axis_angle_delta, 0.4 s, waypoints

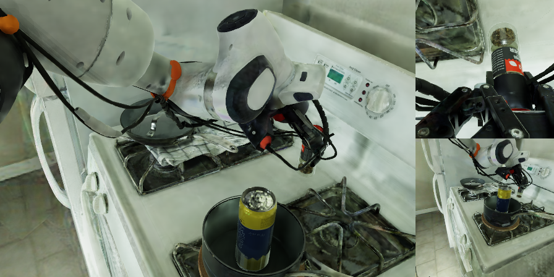R 797 -3 122, 52 -19 -83, 37 93 2, 40. Camera 216 -362 594, 51 63 -58, 78 -63 0

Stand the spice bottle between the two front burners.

position: -16.7 5.5 2.0; rotation: -0.84 0.54 -0.01 0.9; gripper: 0.0
